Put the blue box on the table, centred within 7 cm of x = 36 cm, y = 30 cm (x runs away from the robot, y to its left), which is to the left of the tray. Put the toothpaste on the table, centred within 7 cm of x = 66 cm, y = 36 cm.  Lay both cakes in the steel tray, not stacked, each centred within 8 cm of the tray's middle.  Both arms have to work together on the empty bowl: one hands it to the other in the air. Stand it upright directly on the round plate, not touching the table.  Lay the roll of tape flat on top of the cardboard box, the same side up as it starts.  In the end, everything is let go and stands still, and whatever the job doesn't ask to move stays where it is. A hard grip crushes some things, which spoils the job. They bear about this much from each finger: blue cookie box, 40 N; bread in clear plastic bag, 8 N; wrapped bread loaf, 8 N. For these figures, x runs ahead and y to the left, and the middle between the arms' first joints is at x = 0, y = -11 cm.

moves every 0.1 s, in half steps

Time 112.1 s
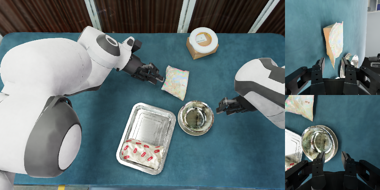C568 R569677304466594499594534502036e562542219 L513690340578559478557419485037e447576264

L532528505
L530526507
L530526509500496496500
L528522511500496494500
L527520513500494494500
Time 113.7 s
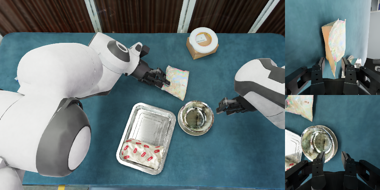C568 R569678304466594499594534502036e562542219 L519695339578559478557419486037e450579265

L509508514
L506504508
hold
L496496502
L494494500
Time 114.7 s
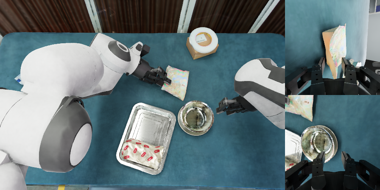C568 R569678304466594499594534502036e562542219 L521697340579557480556418486037e450581267

L498498494
L498498494
L498498494
L498498494
L498498494
L498498496
L498496496
L498496498
L498496498
hold
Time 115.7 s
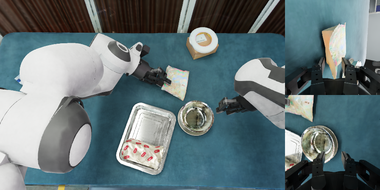C568 R569678305466594499594534501036e562542219 L520696340579557479556418486037e449581267

hold
hold
hold
hold
L500502502500500500485
L500502502500500500485
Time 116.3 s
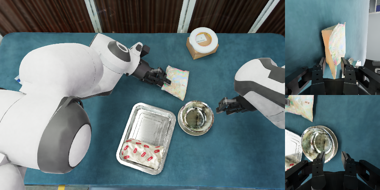C568 R569678305466594499594534502036e562542219 L520696340579557479556418486029e449580266

L500502502500500500488
hold
L500504502
L500504502
L500478502
L500454502
L500428502
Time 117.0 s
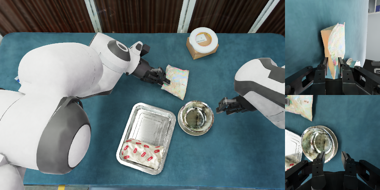C568 R569678305466594499594534502036e562542219 L521694340580557480555418485022e449579266

L498410498
L498426492
L497450488494500504500
L495476486494500504500
L495492486492500504500
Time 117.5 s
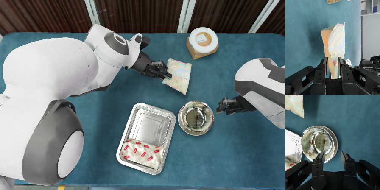C568 R569678305466594499594534502036e562542219 L521684341580557481554418484022e448574263

L495496488492500504500
L496496490494500504500
L498494494496500504500
L498492496
L500492496
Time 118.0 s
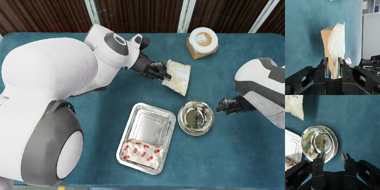C568 R569678305466594499594534502036e562542219 L520684340579557480556418486022e448573262

L500496498
hold
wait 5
L491492484500502502500
L480482465502504502500
L464472442502506504500
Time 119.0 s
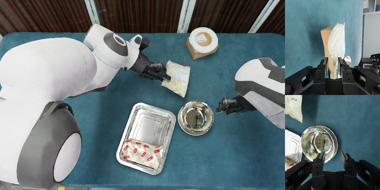C568 R569678305466594499594534502036e562542219 L519683338578558479557419486022e448571260

L453466426504506504500
L446466416504508504500
L440468409506508504500
L438474407506508504500
L438480407506508504500
